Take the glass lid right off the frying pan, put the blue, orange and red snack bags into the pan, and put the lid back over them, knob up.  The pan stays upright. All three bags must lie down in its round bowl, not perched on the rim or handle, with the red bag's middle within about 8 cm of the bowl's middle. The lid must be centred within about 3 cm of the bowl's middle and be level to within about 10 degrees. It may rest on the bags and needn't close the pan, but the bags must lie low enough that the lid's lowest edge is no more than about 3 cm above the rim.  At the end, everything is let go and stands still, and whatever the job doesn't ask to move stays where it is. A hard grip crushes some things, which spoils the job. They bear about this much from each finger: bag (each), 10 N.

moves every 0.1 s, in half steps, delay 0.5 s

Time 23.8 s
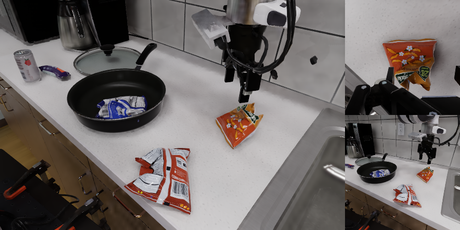C537 R538581376502600502482498598086e438468326

R503502502497500505500
R504502500
R504504500
R503504499
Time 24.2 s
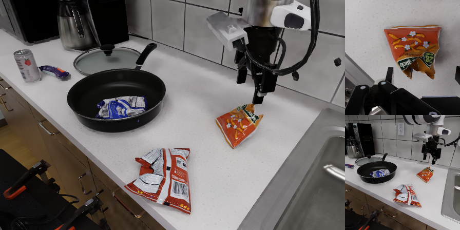C537 R544582376502600502481499598087e442472329

hold
hold
hold
hold
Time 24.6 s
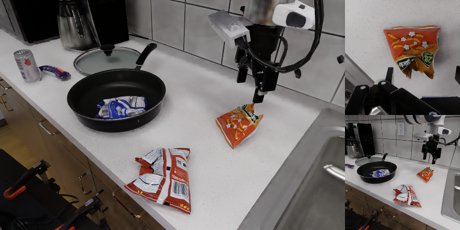C537 R545581376500600501481499598087e443472330

hold
hold
hold
hold
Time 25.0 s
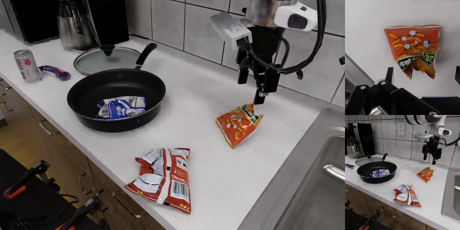C537 R545582376499600500481500598087e444473330

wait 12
R501518498
R503534499
R507558499499500497495
R514576503500498496495
R518588505
R519590506
R519580506
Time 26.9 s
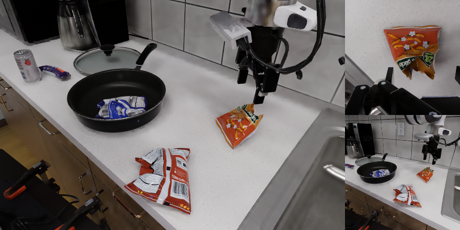C537 R545582376499600500481499598087e444473330

R518570508
R518548508502498497468
R517530507502498497468
R516516509504498498471
